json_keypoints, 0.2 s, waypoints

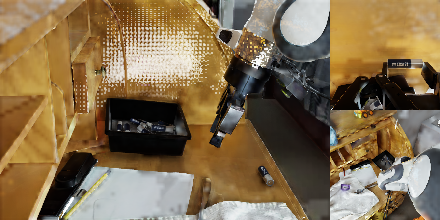R 549 -201 48, 37 6 -93, -18 98 0, 49. Camera 440 544 396, 26 -89 -37, -96 -28 0
{"arm": {"points": [504.3, -208.3, 159.2, 555.1, -234.4, 48.2, 542.8, -166.7, 47.9]}}

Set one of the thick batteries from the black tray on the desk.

{"arm": {"points": [508.4, -212.0, 142.4, 558.9, -216.9, 32.7, 553.7, -188.5, 32.9]}}
